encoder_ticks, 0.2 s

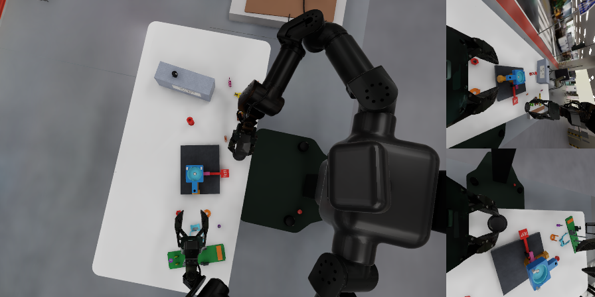R joints -65 -55 88 -128 -42 52 23, 312 -61 55, 0 47 -88, 100 -3 -2, 47. L joints -32 69 -50 -94 36 -3 -48, 453 213 124, 24 -79 -56, -97 -21 -11, 67. Camera 368 57 1193, 2 -11 -99, -98 -22 1
1314,1418,3052,589,1570,2643,2310,47,1686,2834,1482,978,2463,2014,1496,67

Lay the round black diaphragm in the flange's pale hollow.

1348,1384,3000,601,1512,2560,2284,1,1746,2886,1488,940,2573,2008,1539,74
